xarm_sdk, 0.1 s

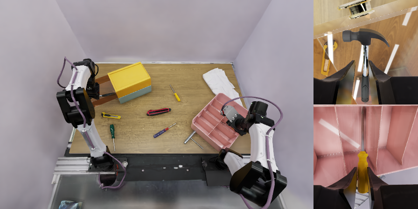R 169 -401 95, 38 -2 -93, 68 -67 29, 17. L 381 413 100, -7 33 -94, 98 20 -1, 22. Camera -111 44 854, 50 -1 -87, -1 -100 0
right.set_servo_cartesian([169.0, -401.3, 94.5, 162.6, -13.9, 49.8])
right.set_gripper_position(168)
left.set_servo_cartesian([381.3, 412.5, 99.9, -179.7, -19.7, 101.2])
left.set_gripper_position(218)

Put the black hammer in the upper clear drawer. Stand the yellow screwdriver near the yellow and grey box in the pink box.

right.set_servo_cartesian([166.2, -401.6, 90.7, 162.9, -13.5, 49.2])
right.set_gripper_position(309)
left.set_servo_cartesian([381.0, 412.4, 99.9, -179.6, -19.7, 101.1])
left.set_gripper_position(216)
